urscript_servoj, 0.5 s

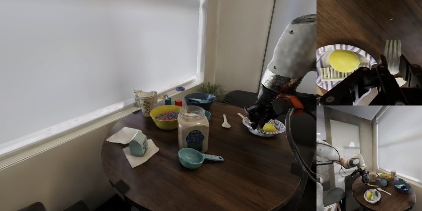R joints 15 -31 -4 -151 -21 129 63, 418 35 81, 23 -18 -96, 63 78 0, 24. Camera 293 622 393, 68 -62 -38, -70 -71 -8
servoj([0.2704, -0.5408, -0.0755, -2.6368, -0.3649, 2.2574, 1.1042])
rq_move(187)

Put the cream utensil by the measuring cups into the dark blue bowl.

servoj([0.2744, -0.5282, -0.0687, -2.6100, -0.3445, 2.2356, 1.0842])
rq_move(255)
